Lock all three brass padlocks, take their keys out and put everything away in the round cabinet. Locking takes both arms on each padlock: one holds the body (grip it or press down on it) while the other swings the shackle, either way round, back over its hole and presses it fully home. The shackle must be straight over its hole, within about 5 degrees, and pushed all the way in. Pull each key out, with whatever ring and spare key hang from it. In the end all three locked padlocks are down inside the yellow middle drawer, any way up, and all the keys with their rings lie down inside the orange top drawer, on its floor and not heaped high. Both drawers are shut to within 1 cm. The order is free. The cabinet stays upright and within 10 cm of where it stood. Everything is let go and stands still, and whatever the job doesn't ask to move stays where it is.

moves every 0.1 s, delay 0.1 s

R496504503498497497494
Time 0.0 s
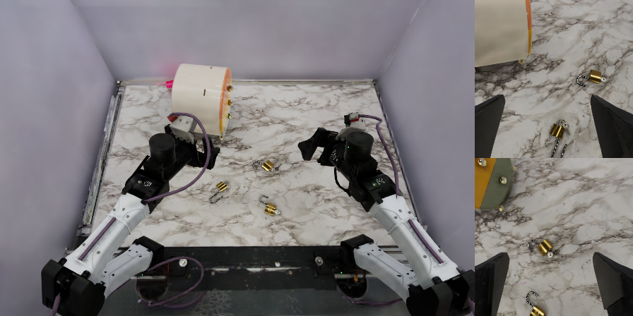C560 R558687371473540588592538511091 L477683369548529583588482456091

R491508505495494493494
R480519512490487485488
R470522517488479479492
R458531519485470474486
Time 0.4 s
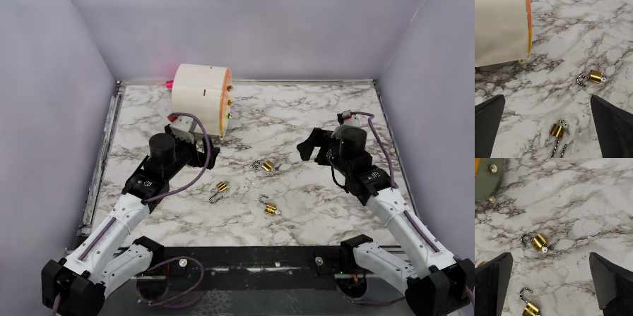C560 R556692373472549583594532513081 L477683369548529583588482456091

R454540517483465470491
R452548511483461470487
R452552508483458471492
R458555502484459474491
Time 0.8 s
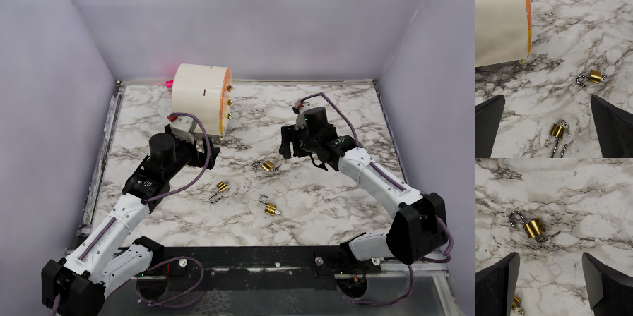C560 R541707380466573559592511539065 L477683369548529583588482456091

R462554498485461477500
R472540494488468483500
R479527493491475488500
R489510494495484494500
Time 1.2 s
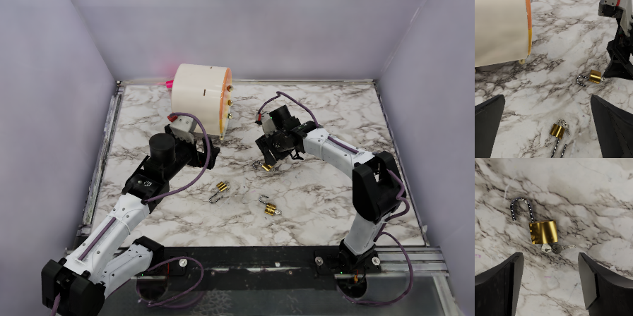C560 R530726381469589534574501567059 L477683369548529583588482456091

R494500496498490498500
R496496497500494500500
R495495498500496500500
R495495498500497501500
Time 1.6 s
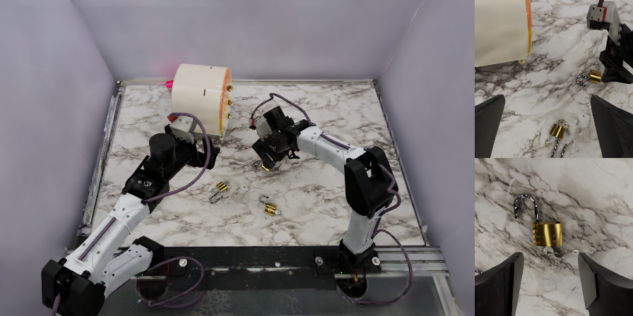C560 R529728380469591529569500573059 L477683369548529583588482456091

R495495498500497501500
R495495499
R496495499
R497496500
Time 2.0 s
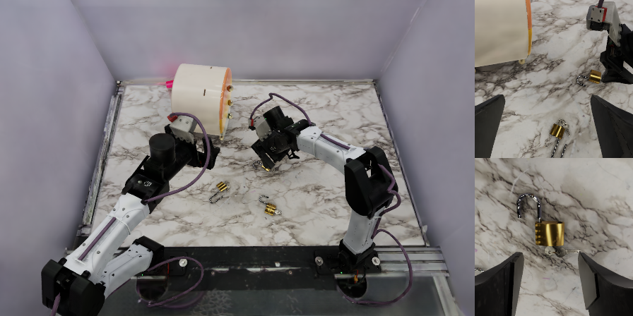C560 R528727380469591528567500574059 L477683369548529583588482456091

hold
hold
hold
hold
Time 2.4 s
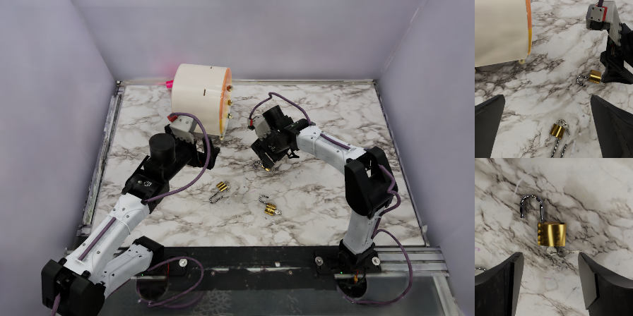C560 R528727380468591528566501575059 L477683369548529583588482456091

hold
R499503501500501500500
R499507502500502500500
R498515503500504500500
R497522504500505500500
R497528503500506499500
R500533501500506499500
R503532499499505498500
R504529500500504499500
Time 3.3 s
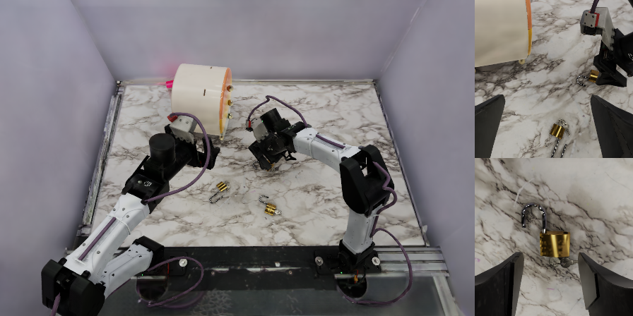C560 R526732380467590528568502574059 L477683369548529583588482456091

R503524502501504499500
R504522502501503499500
R505520501500503499500
R505520501500503498500
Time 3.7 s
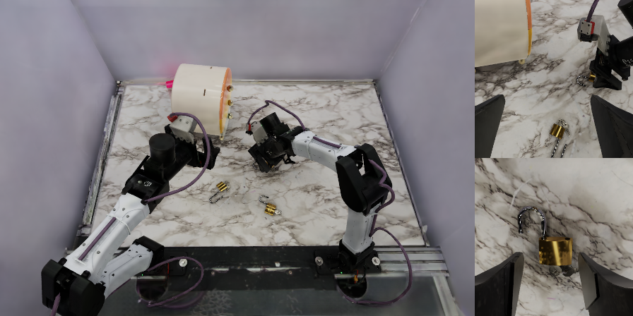C560 R526736380467590529568502573059 L477683369548529583588482456091

R506519500500503498500
R506519499500503498500
R506517499499503498500
R506515499499503498500
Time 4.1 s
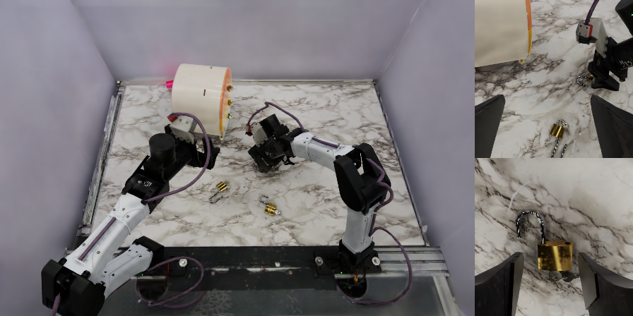C560 R526737380467590529568501573059 L477683369548529583588482456091

R506513499499503498500
R506512500500503498500
R506512500500503498500 L500499500
R506512500500503498500 L501499501
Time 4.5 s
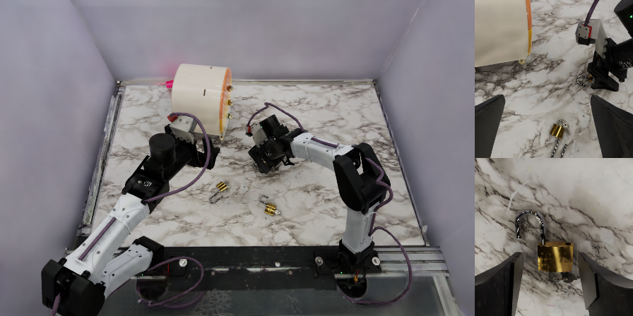C560 R526738380467590529568501573059 L477683369548529583588482456091

R506511499499503498460 L504488506503500501500
R505508499499502498460 L507478511506501501500
R503505499499502499460 L515457521512501502494
R503505498499501499464 L521434528519501503494
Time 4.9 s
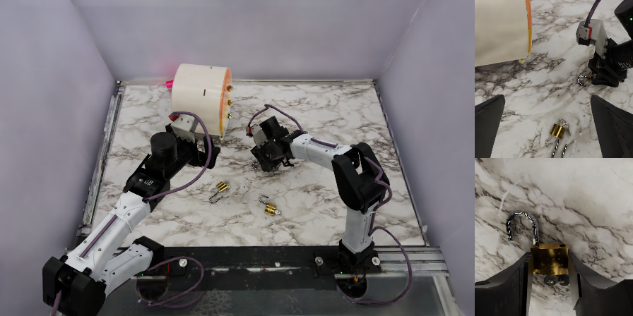C560 R527740381469590530570500572037 L477683370548530582588482455091

R502500498498501500464 L527417535525501504491
R502494498498500500464 L528410538528499505495
R502481497 L529410541530497506492
R502468497 L530412542531495508494
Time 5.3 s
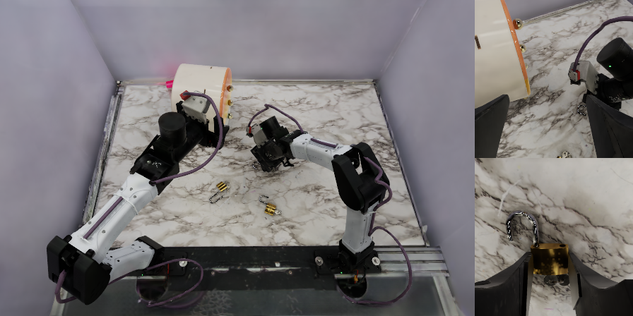C560 R527740381469590530570500571037 L486665380550518585587494451081

R503457488495505503490 L532418546532491512489
R503446482493510507490 L533423549532488515492
R505445466487521513490 L534441553531483523487
R506447452481528518490 L533458554530478529491
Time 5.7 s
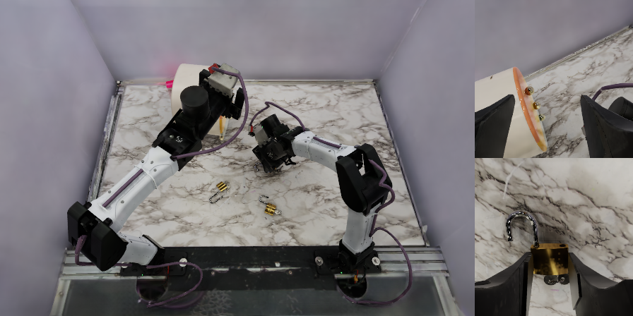C560 R529735376472593525574504567037 L499646395545502589587518455069

R508456441475536521490 L526489551525474537488
R512469432469541522490 L520511547521471542493
R513477432465544523490 L507532538514470547490
R509477438464545524490 L498540531510470549494
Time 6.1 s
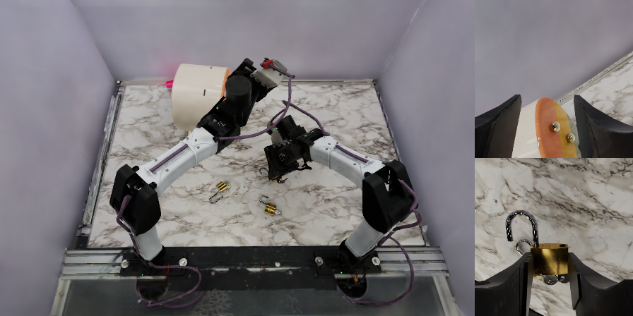C560 R532725361464592518589528536037 L512651412530498595579557477055

R506475450466546526490 L489546520506472549492
R504473459468547528490 L484547513503474549495
R504474472473545530490 L481548505500477548493
R504475484477543532490 L479552500497478548500
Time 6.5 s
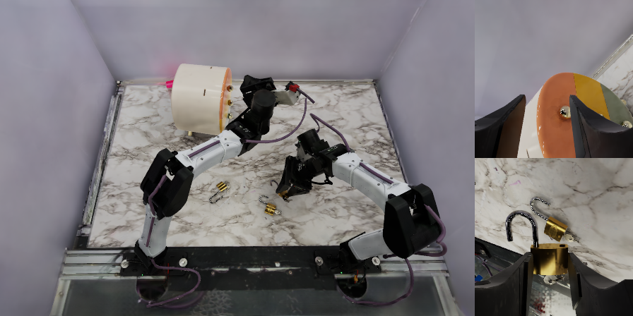C560 R538722345453588510586548482037 L511672419506506600543590492046

R502475498485536531490 L480546495495482541500
R501476507491529528490 L482540493495485535500
R496477508497517521490 L487519493497490522500
R492478506500508515490 L493502495501494512500
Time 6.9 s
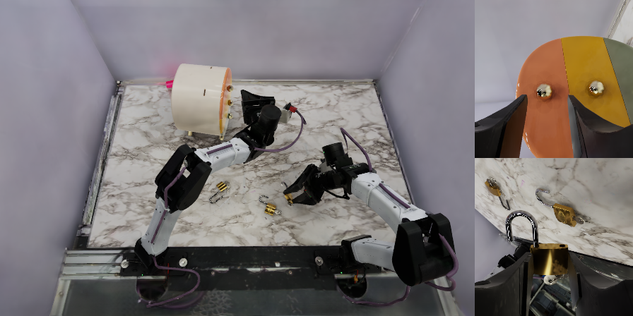C560 R543721343440578518559558443037 L506689419488512599503599488043

R490480504502501511490 L498493496502496504500
R492483501502499509490 L500493496503497501500
R493485500502498508490 L501495496
R494486499502498507490 L501496497
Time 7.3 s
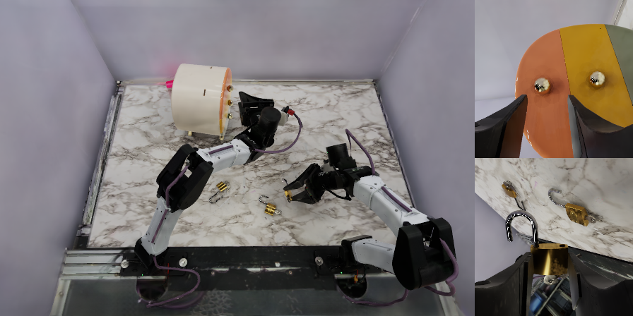C560 R542719344437575521552561440037 L504690419484511598497599488043

R495488500502498506490 L502497497
R497491500502499504490 L501498499
R499494501
R500497501
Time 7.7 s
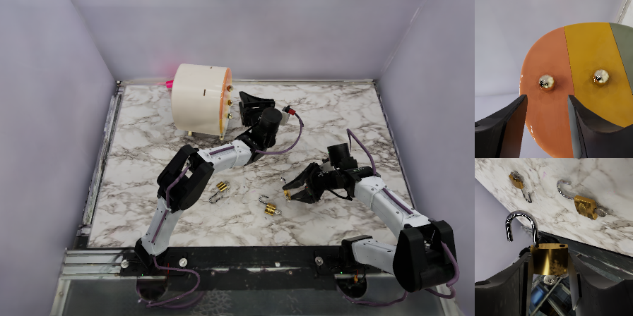C560 R540716344432571520549564441037 L504688418483510598497599490043

hold
hold
hold
hold
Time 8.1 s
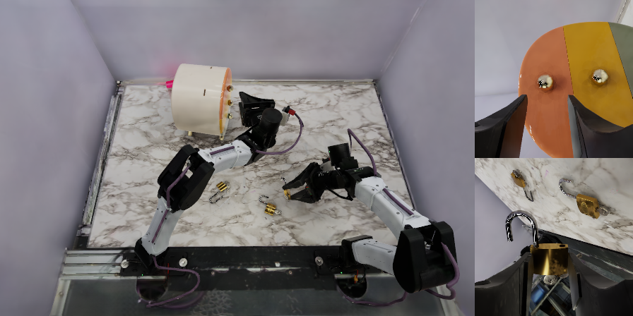C560 R540716344432570521549565441037 L504689418483510598497599490043

hold
L498499503
L495499505
L489497511
L482497517
L478496523
L474496529500500500500
L481496527
L489496523
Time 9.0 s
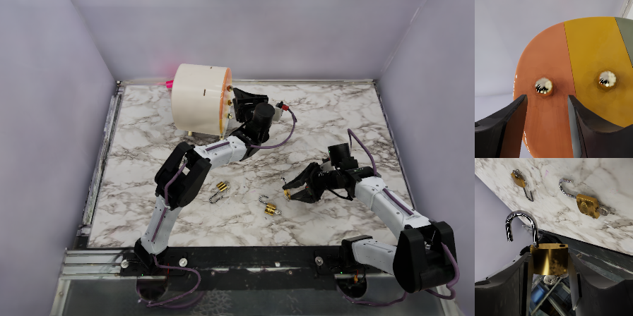C560 R540716344432570521549565441037 L498689423481510598497599489043

L497497517
L499498512
L499498509
L497498508
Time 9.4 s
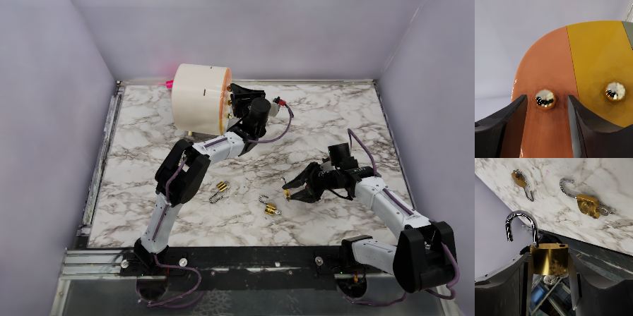C560 R540715344432570521549565441037 L497689427482510598497599490043

L497498507
L497497506
L497497506500500500460
L496497505500500500460
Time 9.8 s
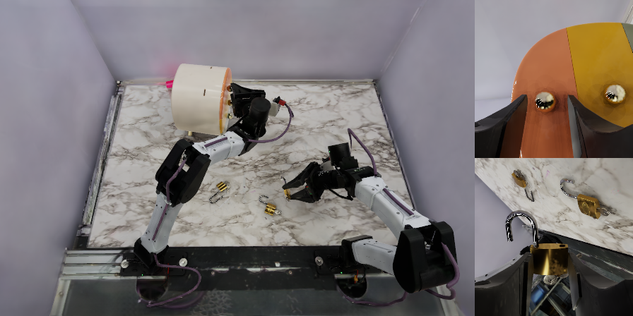C560 R540715344432570521549565441037 L497689428482510598497599490036

L496498505499500500473
L496500503499500500480
L496500503499500500480
L496500503499500500480
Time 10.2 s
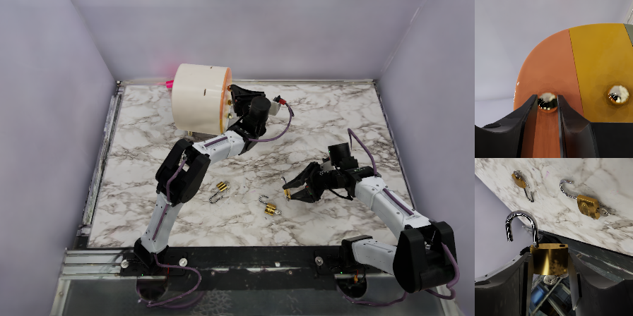C560 R540716344432570521549565441037 L497688428482509598497599490021

L496500503
L496500502
L497500501
L497500500
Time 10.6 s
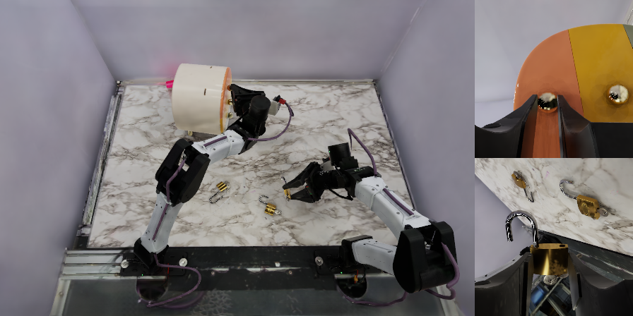C560 R540716344432570521549565441037 L497688429483510598497599489022

L502500498
L506499496
L516498493
L526497490
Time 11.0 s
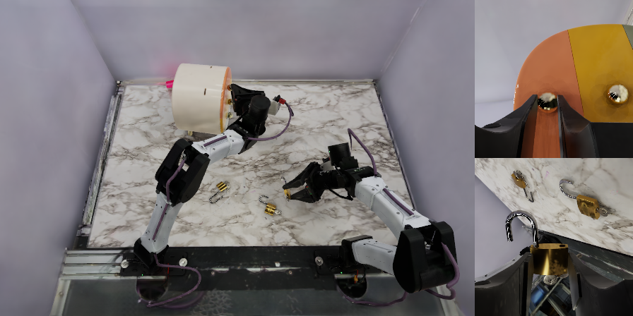C560 R540716344432570521549565441037 L497688429483511598497599489021

L533497488
L537496485
L542496483
L545496482
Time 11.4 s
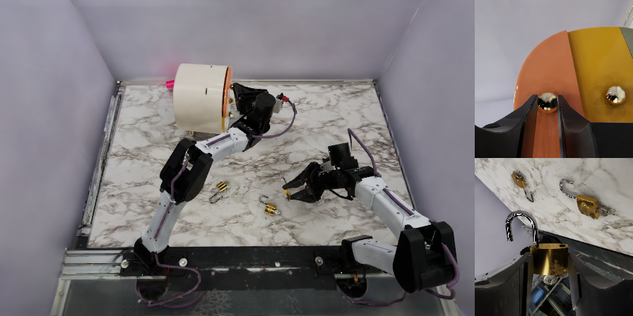C560 R540716344432570521549565441037 L501688430480512597497599488021

L546496481
L546496481
L547496481
L549496480
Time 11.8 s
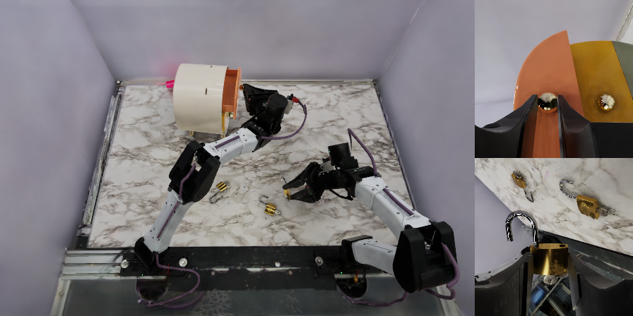C560 R540716344432570521549565441037 L509688429481512597497599488021

L549496480
L547496480
L542496480
L538496480
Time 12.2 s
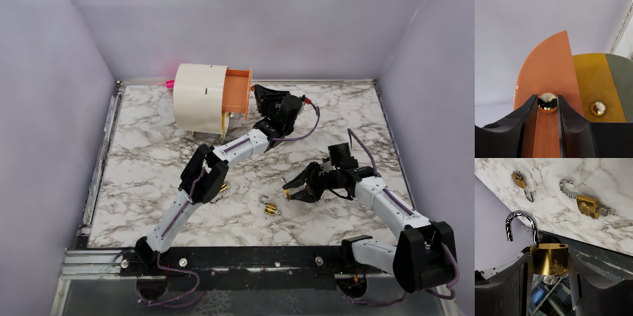C560 R540716344432570521549565441037 L519688428481511597497599488021

L532496481
L528497481
L523497482
L520496482
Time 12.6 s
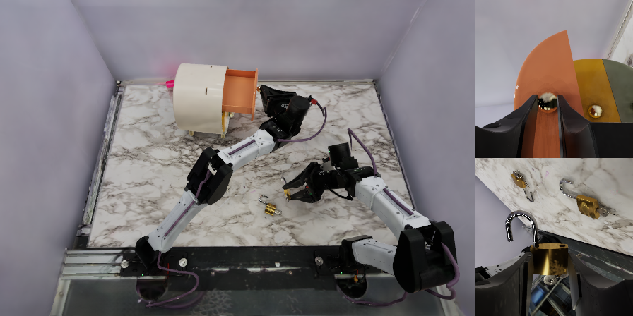C560 R540716344432570521549565441037 L523688428481511597497599488021

L519497482502501499524
L520496482502501499524
L518497483502501500523
L513499489
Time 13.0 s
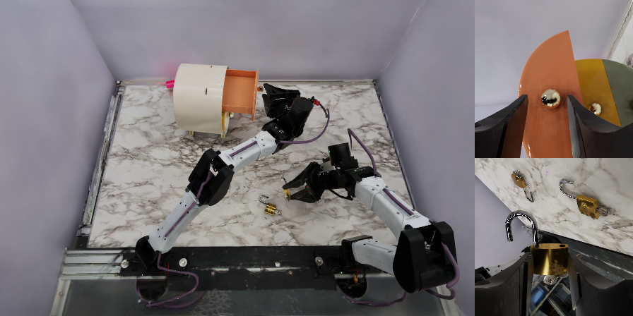C560 R540716344432570521549565441037 L526687425482510598497599489043

L502504498
L493504505
L491504507
L492502506
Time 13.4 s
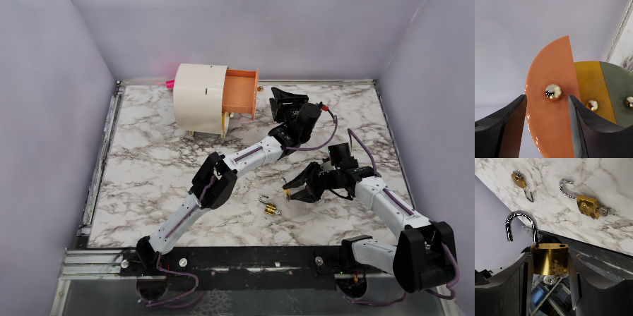C560 R540716344432570521549565441037 L531687421483510598497599490044

L494501504
L499501495
L503501486
L509492474498503501500
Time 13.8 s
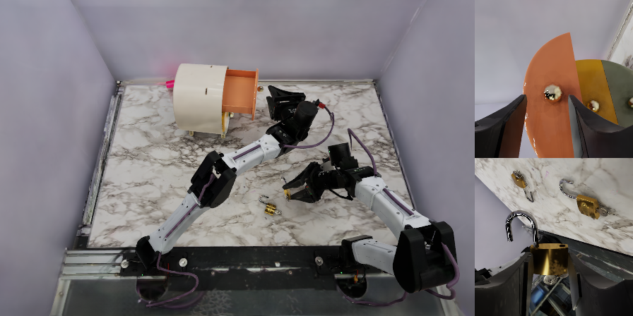C560 R540716344432570521549565441037 L528688423481509598497599490044

L513475465498505500500
L521438451497511498500
L526407440495516497500
L520394434493519497500
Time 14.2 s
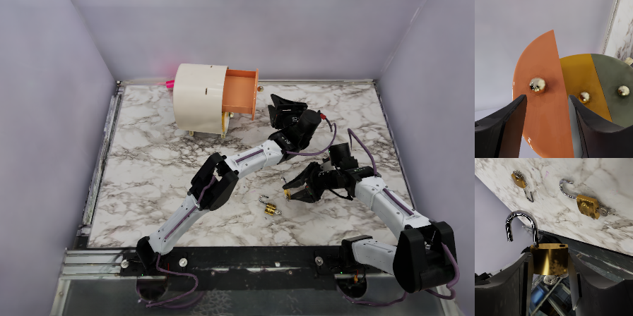C560 R540716344432570521549565441037 L531689416484514598489598484044

L514398433490520499500
L504417430486521502500
L499437426483522507500
L494461418480524512495
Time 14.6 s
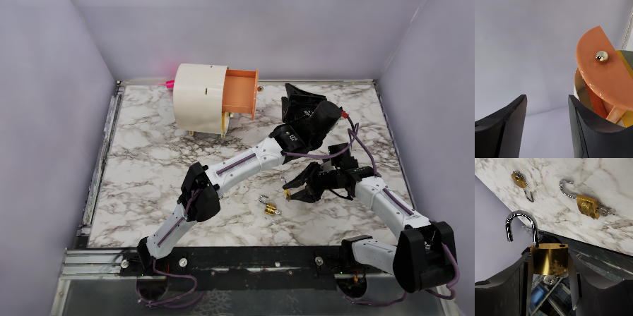C560 R540716344432570521549565441037 L537659398502519598489598481044

L491472412479526515495
L488487407478527517495
L485497405478527518500
L488522404478528522500
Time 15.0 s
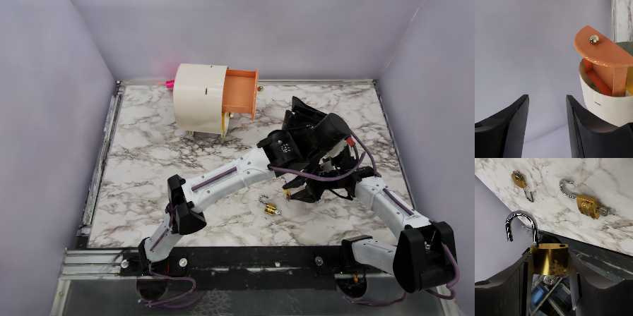C560 R540716344432570521549565441037 L537649374521536591471591470040

L491545402478529526500
L496564412481527527500
L499568423485524525500
L498569436489520521500
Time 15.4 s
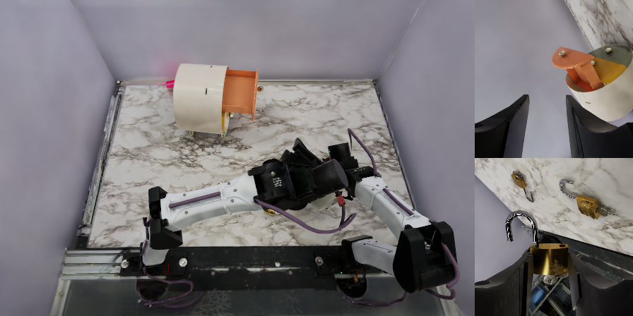C560 R540716344432570521549565441037 L538662347532558575441574468039

L498567444491518517500
L496564449494517513500
L497561453495517510500
L497556464496515507500
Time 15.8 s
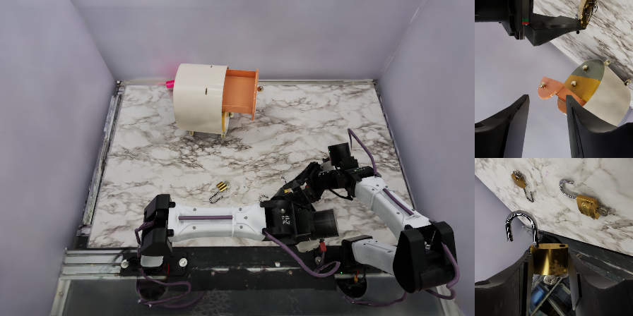C560 R540716344432570521549565441037 L536687331528571565420555474039

L498553475497514505500
L501535491497510501500
L504519500498507499500
L507501501498505496500
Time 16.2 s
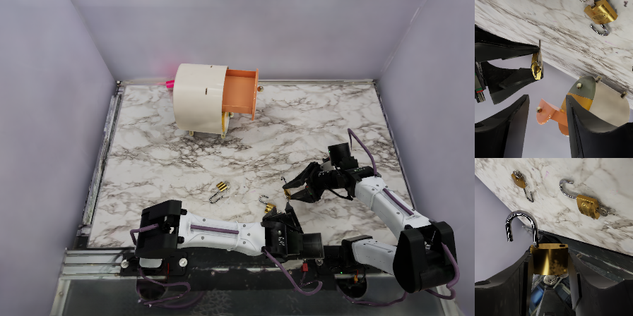C560 R540716344432570521549565441037 L534707326527575561412545483039

L505496501498503496500
L499498500498502499500
L496498498498502500500
L495498497498502501500
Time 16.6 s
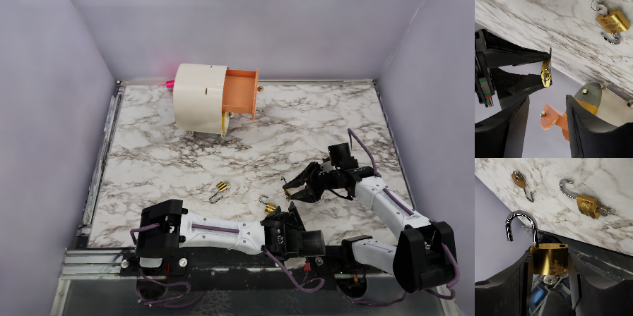C560 R540716344432570521549565441037 L538707327531574560414549485039

L494499497498502501500
L493498497498502501500
L494498497
L496495498
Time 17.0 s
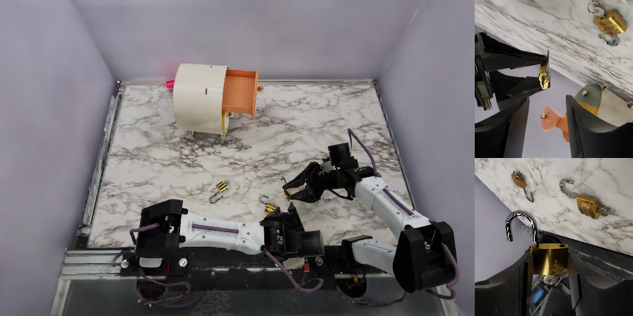C560 R540716344432570521549565441037 L537708326531574559414548485039

L497495499
L497499499
L498502499
L498503500
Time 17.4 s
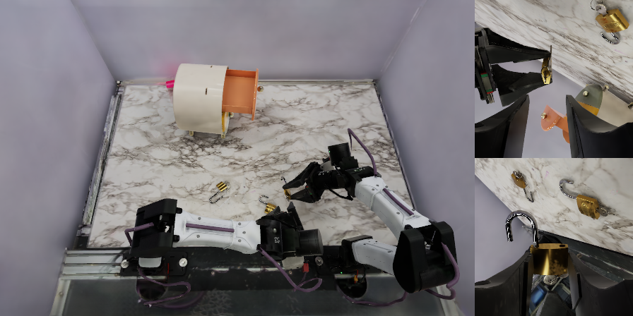C560 R540716344432570521549565441037 L537706326533574558414550485039

L498503500
L498503500
L499502500
hold
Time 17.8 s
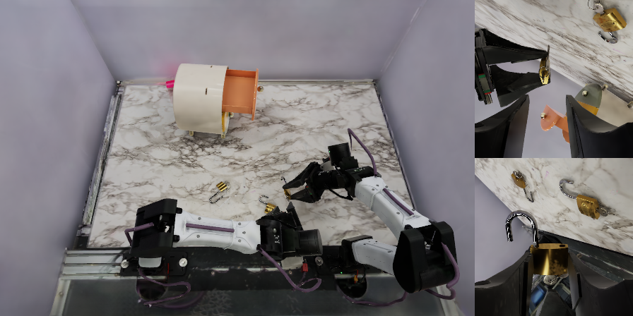C560 R540716344432570521549565441037 L536706326532575558414549485039

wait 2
L503501502499500501500
L505502505498500502500
L509505509496500503500
L513507514495500504500
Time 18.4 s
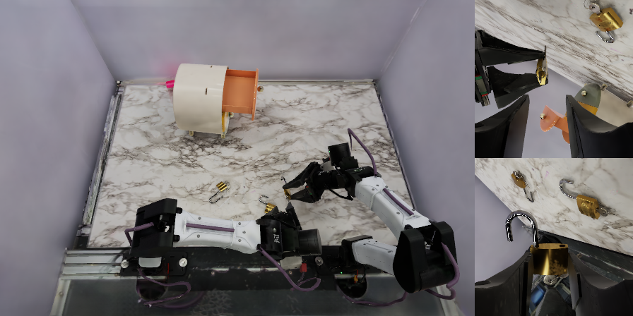C560 R540716344432570521549565441037 L535707326531576557413547485039

L515510516495501503500
L513513515496501503500
L511512512497502502500
L512510510
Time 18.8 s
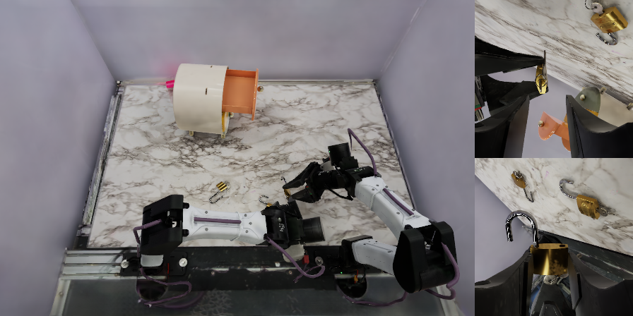C560 R540716344432570521549565441037 L537709331527579554411543482039

L513506507
L513503505500501497500
L513502503500501497500
L512502502500501497500
